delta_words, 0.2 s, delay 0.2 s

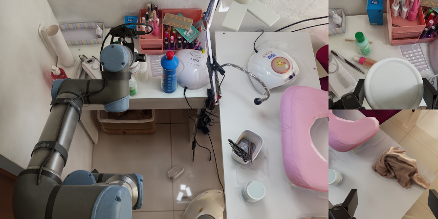R 464 822 -31, 35 88 31, 68 -1 -73, 88. L -130 984 661, 3 82 57, 100 0 -6, 72. Camera 1240, 0 91 41, 100 0 0

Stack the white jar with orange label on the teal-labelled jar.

L right 91 near 102 cw 13 close 41
